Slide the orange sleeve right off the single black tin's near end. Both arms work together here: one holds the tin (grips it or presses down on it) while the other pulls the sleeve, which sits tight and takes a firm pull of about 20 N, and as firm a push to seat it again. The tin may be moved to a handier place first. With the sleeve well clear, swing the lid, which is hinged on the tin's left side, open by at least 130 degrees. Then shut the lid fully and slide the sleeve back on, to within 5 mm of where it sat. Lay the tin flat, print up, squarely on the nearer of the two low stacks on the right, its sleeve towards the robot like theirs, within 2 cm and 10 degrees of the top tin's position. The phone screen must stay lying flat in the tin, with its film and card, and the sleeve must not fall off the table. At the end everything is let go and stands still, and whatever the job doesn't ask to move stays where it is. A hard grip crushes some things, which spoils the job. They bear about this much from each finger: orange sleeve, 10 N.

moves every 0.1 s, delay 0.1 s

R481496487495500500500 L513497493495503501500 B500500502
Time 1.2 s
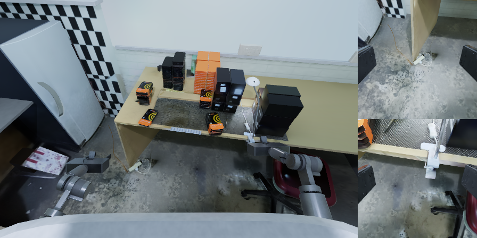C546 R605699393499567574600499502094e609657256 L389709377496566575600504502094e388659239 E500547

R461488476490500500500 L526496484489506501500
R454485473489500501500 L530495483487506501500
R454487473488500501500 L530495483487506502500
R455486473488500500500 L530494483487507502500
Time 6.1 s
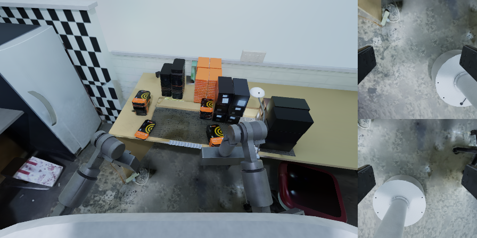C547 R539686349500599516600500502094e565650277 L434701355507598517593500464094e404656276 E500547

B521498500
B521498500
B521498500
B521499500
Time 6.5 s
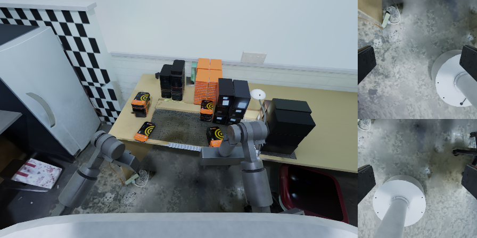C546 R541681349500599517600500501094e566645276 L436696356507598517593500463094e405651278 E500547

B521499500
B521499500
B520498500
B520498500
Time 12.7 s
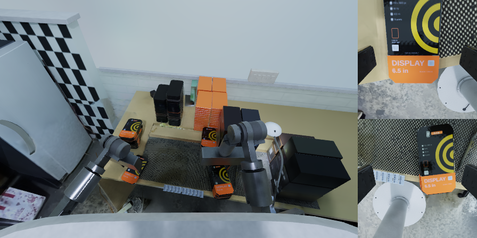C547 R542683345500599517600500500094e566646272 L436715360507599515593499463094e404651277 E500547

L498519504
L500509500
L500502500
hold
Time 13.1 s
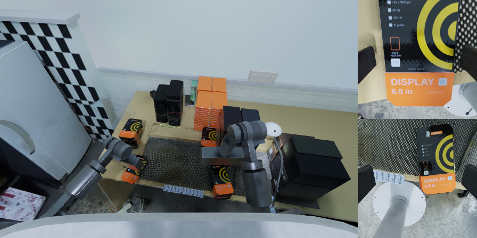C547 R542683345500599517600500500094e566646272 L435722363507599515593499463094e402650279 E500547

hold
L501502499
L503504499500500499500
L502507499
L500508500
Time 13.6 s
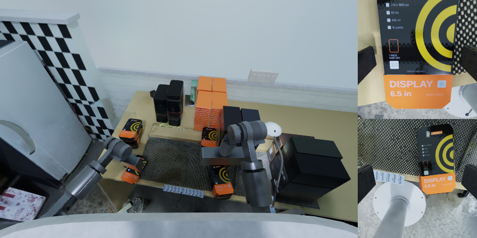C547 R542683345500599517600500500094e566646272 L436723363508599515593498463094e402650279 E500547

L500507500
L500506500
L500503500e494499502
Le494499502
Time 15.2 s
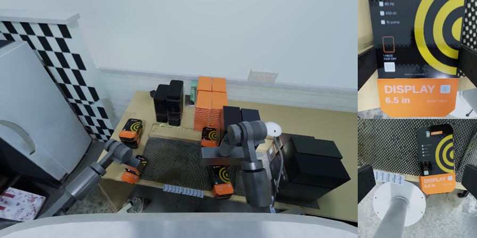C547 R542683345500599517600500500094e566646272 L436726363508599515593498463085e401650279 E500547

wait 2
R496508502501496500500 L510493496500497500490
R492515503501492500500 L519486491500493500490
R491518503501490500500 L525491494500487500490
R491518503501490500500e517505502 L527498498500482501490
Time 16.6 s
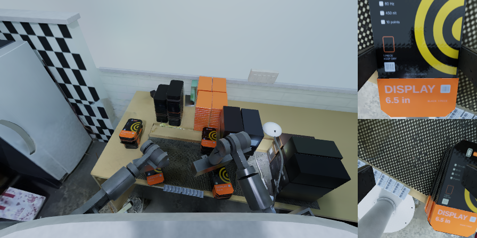C547 R530702348491598519593501538094e576650271 L466723359496599515595499530085e428645281 E500547

R491518504501490500500 L527499501500482501490
R491518503501491500500 L529499500500482501490
R491518503501491501500 L521506500500487501490e505486519
R491517503501490501500 L512512502501494500490
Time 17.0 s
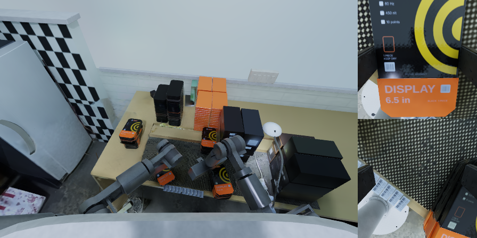C547 R526710350488597519586500551094e578650272 L477723359491599513584500555085e436638287 E500547

R495510502501495500500 L504508501
R498502501 Le498498504
Le497499504
hold
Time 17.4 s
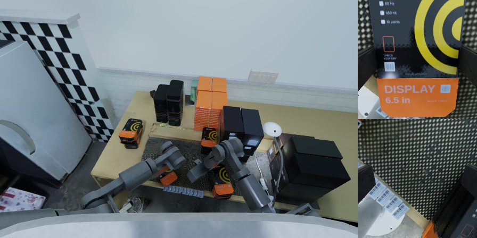C547 R525714351486597519582500557094e579650272 L479726360491599514582500558085e436636290 E500547

hold
hold
L500499500500500500514
L500499501500500500511
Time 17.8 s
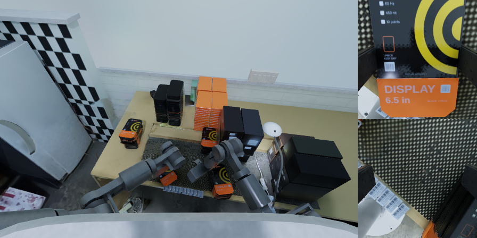C547 R525714351486597519582500557094e578650272 L479726360491599514582500558088e435636291 E500547

R480503496 L496492505497500499500e488494516
R458505491 L494484509495500497500e483489525
R450505489 L491487512494500496500
R450504490e473489506 L492492513494500495500
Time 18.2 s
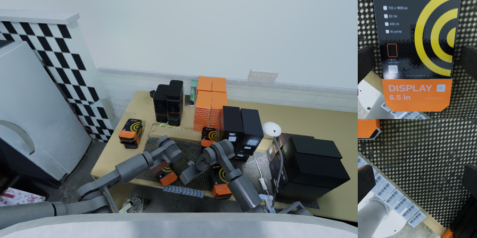C547 R514715349487597519583500556094e572648272 L477722362494599509582500558095e432633297 E500547

R450504494e474486512 L492494513494500495500
R450504499 L492494512494500496500e488479526
R452505507 L496498507497499498500e489485520
R452504514 L498502504
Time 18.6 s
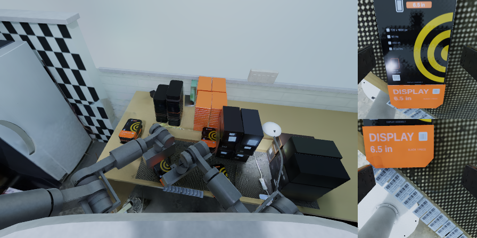C547 R493718347487597519583500556094e560642277 L474720367500600500582500558095e428627305 E500547

R475508512 L500505500
R499511507 L499506500
R505508503e507500507 L500504500
R501502501e505500506 Le497496505
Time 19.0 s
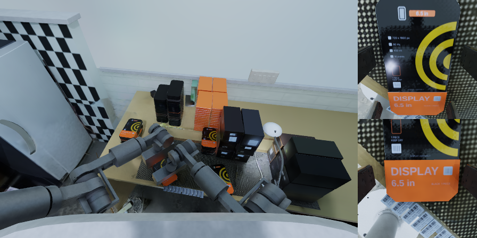C547 R484722351487597520582500557094e551635282 L474722367500600500581500558095e427626307 E500547

Le496497505
hold
hold
hold
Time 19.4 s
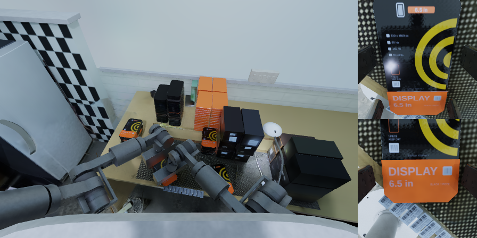C547 R484722351487597520582500557094e553635283 L474722367500600500582500558095e427625308 E500547

R500501503 L499502500499501500500
R499501506500499501500 L500504500
R499504505 L500506500
R500509502 L500507499e498495505
R500508500 L500504500e496495506
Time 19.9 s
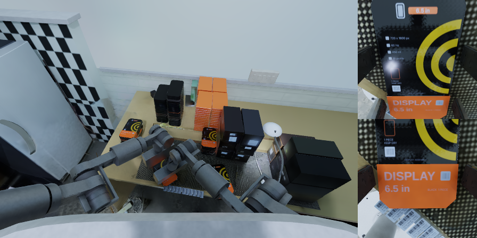C547 R485724353486597520582500557094e553634285 L474724367500600499582500557095e427624308 E500547

R500505499
R500502500
Re503500504
Re504500504
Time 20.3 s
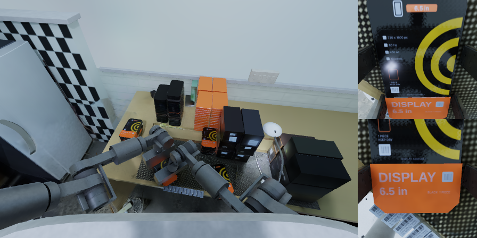C547 R484726353486597520582501557094e552634285 L474725367500600499582500557095e427623309 E500547

hold
hold
hold
hold
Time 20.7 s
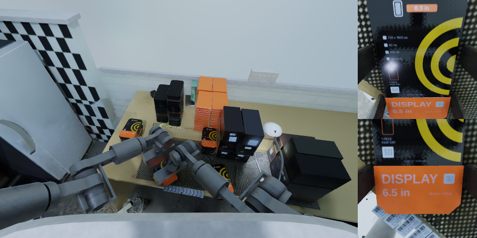C547 R484725353485597520582501558094e553634286 L474725367500600499582500557095e427623310 E500547

hold
hold
hold
R500500500500500500495 L500500500500501499492
R500500500500500500495 L500500499499501500492
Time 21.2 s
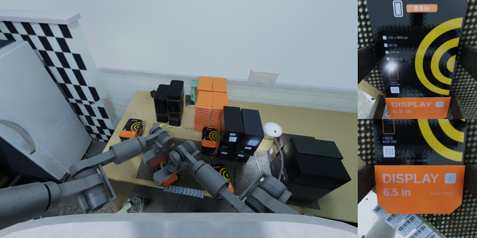C547 R484726353485597520582501558093e553634286 L474725367500600499582500557092e427623310 E500547

R500501500500500500495 L499500500500500500484
R500501500500500500495 L501500500500500500484
L500501500500500500486
L501499500500500499492
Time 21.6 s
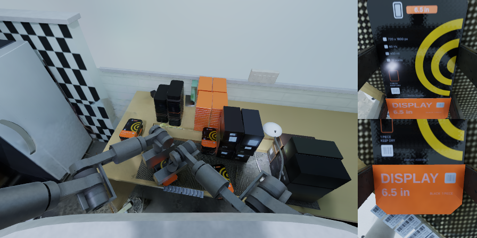C547 R484726353486597519582501558087e553634286 L474725367501600499582500557085e426623310 E500547

L499500499500500500492
L500500501500500500492
hold
hold
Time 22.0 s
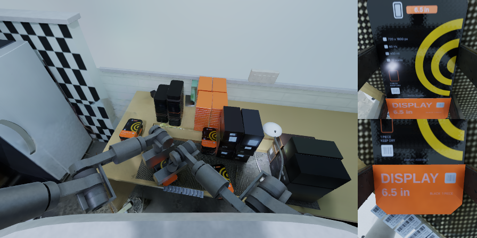C547 R484726353486597520582501558087e553634286 L474725367501600499582500557085e426623310 E500547

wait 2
R501500498500500500495
R502500497500500500495
R502500497500500500495
R503500496500500500508
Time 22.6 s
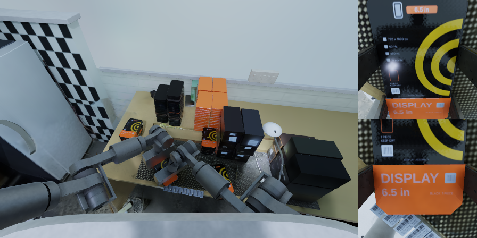C547 R485726353485597520582500558086e554635285 L475725367501600498582500557085e426623310 E500547

R503500495
R503500495
R503501496e508503502
R503501496e508502504
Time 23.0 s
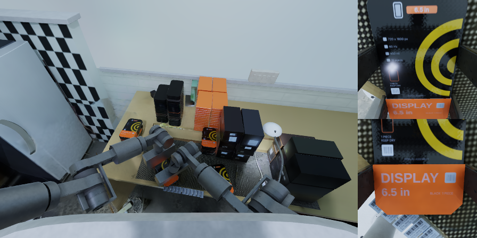C547 R486725352485597521582500558087e556636284 L475725366502600498582500557085e427623310 E500547

R503501497
R502500497 L498500501
R502500497 L498500501
R502501497 L498500501
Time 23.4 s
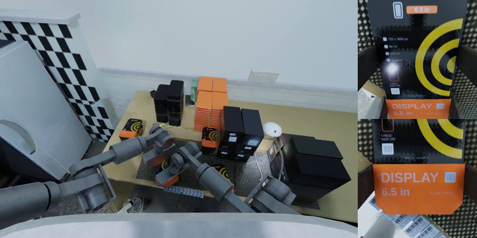C547 R486725351485597521582500558087e558637284 L476725366502600498582500557085e427623310 E500547

R502501497 L498501501
R502501498 L498501501
R501501497e505500505 L498500502
R501501497e506500506 L498500502
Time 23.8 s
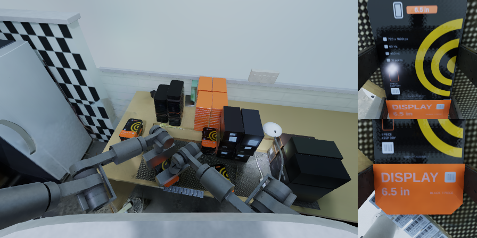C547 R486725351485596521582500557087e558638284 L476725366502600497582500557085e427623310 E500547

R502501498 L498500502
R502501498 L498500502
hold
R501500499
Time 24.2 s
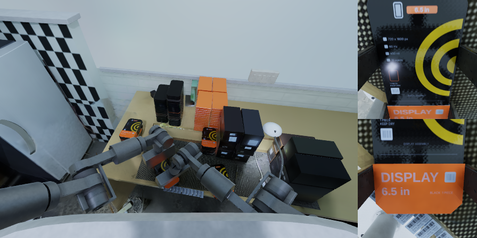C547 R487725349485597520582500558087e560638285 L475725366501600498582500557085e426623310 E500547

hold
hold
R500500499
R501500499e506500505
R501500499e506500506
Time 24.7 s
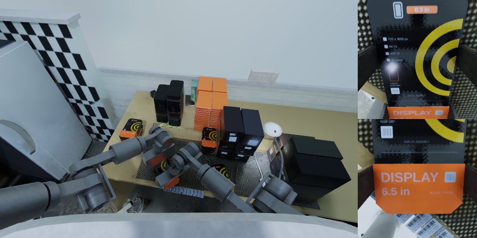C547 R487725349485597520582501558087e560638285 L474725366501600498582500557085e426623310 E500547

hold
R501500499
R501500498
hold
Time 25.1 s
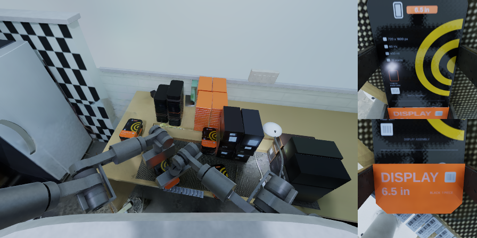C547 R487725348485597520582500558087e561638286 L474725366501600498582500557085e426623310 E500547

hold
R501500499
R501500499
Re504499505
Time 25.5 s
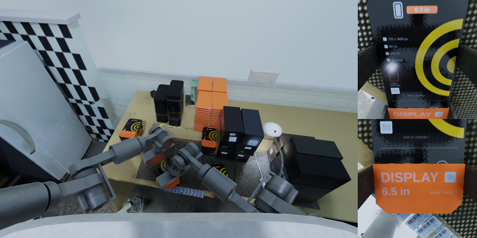C547 R488725348485597520582500558087e562638286 L474725367501600498582500557085e426623310 E500547

Re504499505
hold
hold
hold
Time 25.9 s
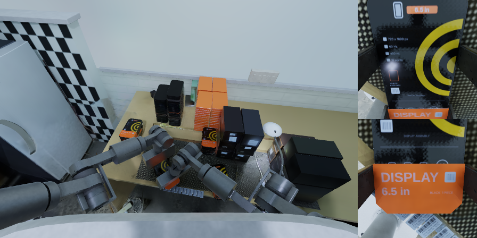C547 R488726348485597520582500558087e563638287 L474725367501600498582500557085e426623310 E500547

hold
R504500493
R509500487
R514500483
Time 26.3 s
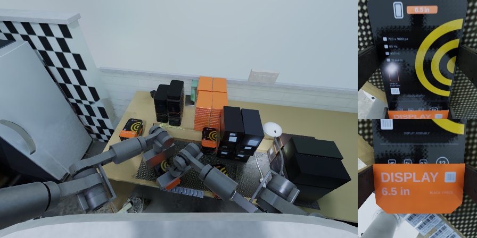C547 R489725347485597520582500558087e565640286 L475725366501600498582500557085e426623310 E500547

R518500480
R526497486
R530492494
R533492497
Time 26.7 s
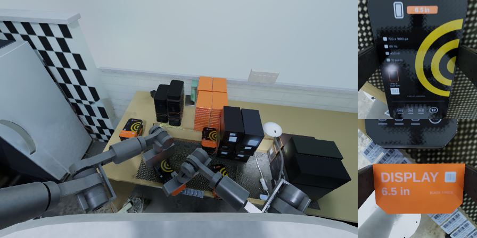C547 R497724340485597520582500558087e575646282 L475725367501600498582500557085e426623310 E500547

R532490497
R519495498
R506500499
hold
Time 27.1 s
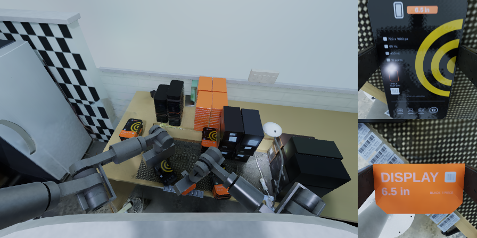C547 R508721339486597520582500557087e585648281 L475725367501600498582500557085e426623310 E500547

hold
hold
hold
L500499500502500498490
L500498500503500495490
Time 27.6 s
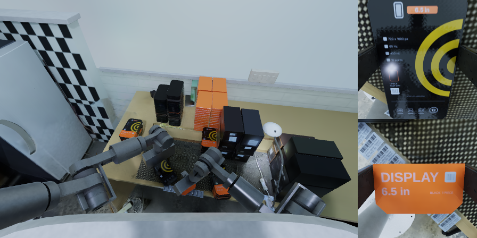C547 R508721339486597520582500557087e585648281 L475724367502600499582499557085e425624309 E500547

L499497499506500491490
L497495499509499488490
L497494497511499485490
L495494496512499483490
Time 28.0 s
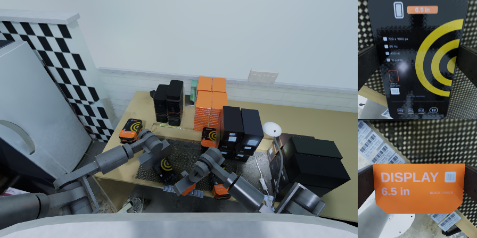C547 R508721339486597520582500557087e584648281 L475722368517598510581481556085e410635301 E500547

L494494496511499483490
L494494496511500483490
L494494495512499483490
L493494494512499483490
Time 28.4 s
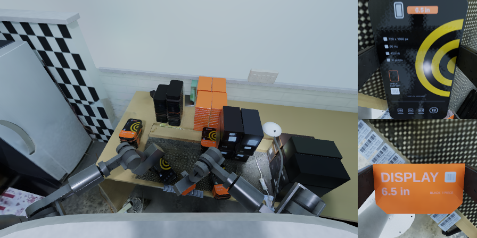C547 R508721339486597520582500557087e584648281 L474719367541587527571451551085e391646286 E500547

L493494494512499483490
L494493494512499483490
L494494494511499484490
L493495494510499484490
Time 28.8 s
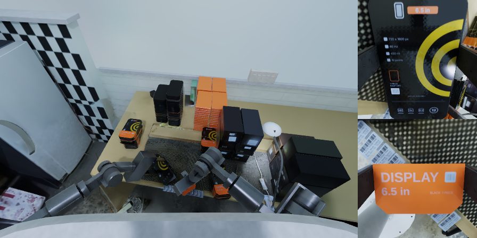C547 R508721339486597520582500557087e584648281 L472717366561568541555427540085e377651270 E500547

L494495494510500485490
L494495494509499487490
L495495495506499489490e467480520
L496496495504500491490
